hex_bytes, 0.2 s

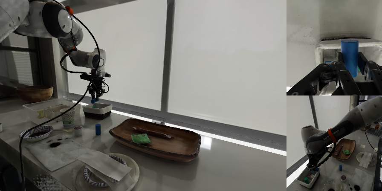R -338 253 979, -14 99 2, -93 -14 34, 29. Camera 407, 1 21 98, 100 -3 0

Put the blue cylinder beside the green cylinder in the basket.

70485C8E78747877D4FEE
